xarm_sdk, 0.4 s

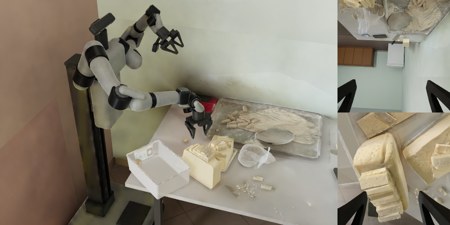R 482 -50 210, 8 -6 -99, 67 75 1, 65. L 274 254 478, 78 -1 -63, -1 100 -3, 89. Camera 849 -1448 1317, -29 77 -56, 94 35 0
right.set_servo_cartesian([482.4, -50.0, 210.3, 179.3, 5.9, 138.1])
right.set_gripper_position(616)
left.set_servo_cartesian([274.2, 253.6, 477.7, -176.9, 50.9, -176.8])
left.set_gripper_position(843)

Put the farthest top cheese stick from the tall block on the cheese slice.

right.set_servo_cartesian([522.9, -92.9, 211.3, 180.0, 5.0, 146.5])
right.set_gripper_position(619)
